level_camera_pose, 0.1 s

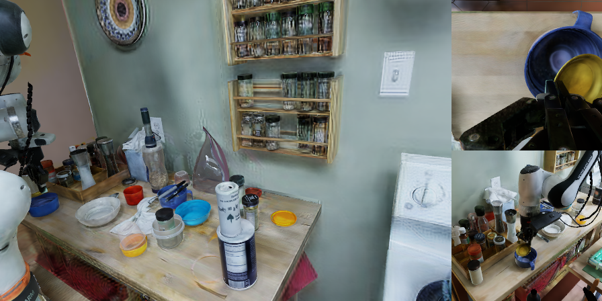R -710 431 884, -1 100 1, -84 -2 54, 5. Camera 526, -3 36 93, 100 9 0
R323608471499600501416498554005

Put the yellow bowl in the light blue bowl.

R326599468501600500415501553000
